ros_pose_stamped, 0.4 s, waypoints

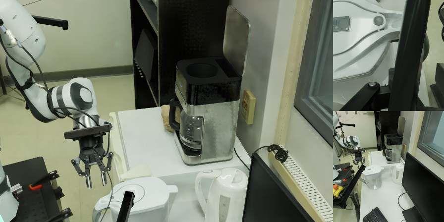R 316 -112 123, -9 -71 -70, -96 26 -14, 39. Camera 130 -1089 1005, 34 78 -53, 92 -40 0
pose: {position: {x: 0.3155, y: -0.1116, z: 0.1229}, orientation: {x: 0.541, y: -0.748, z: 0.281, w: 0.263}}
gripper: {position: 0.0394}

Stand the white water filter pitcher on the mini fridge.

pose: {position: {x: 0.2973, y: -0.1201, z: 0.1092}, orientation: {x: 0.521, y: -0.761, z: 0.291, w: 0.253}}
gripper: {position: 0.0395}
